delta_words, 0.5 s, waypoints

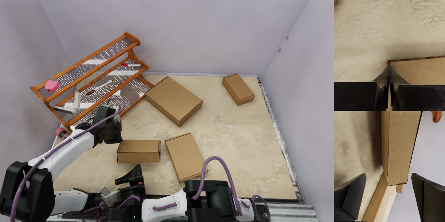R -114 789 226, -22 35 91, -4 -94 35, 77. L -212 790 382, 14 87 48, 99 -16 -1, 0. Camera 856, 0 83 56, 100 0 0

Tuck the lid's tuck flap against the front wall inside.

R right 0 cw 1 open 1 L left 2 down 4 near 12 tipnear 3 cw 2 tipleft 1
